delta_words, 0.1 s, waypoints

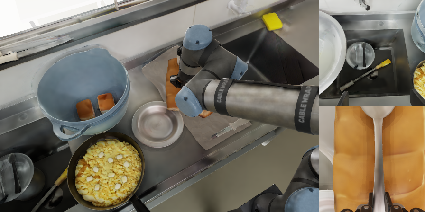R 106 683 497, 0 99 15, 100 0 -3, 19. L -462 366 10, -21 88 42, 89 -1 46, 88. Camera 798, 0 86 52, 100 0 0

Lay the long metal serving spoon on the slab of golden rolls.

R right 2 down 7 ccw 1 close 18 L open 1
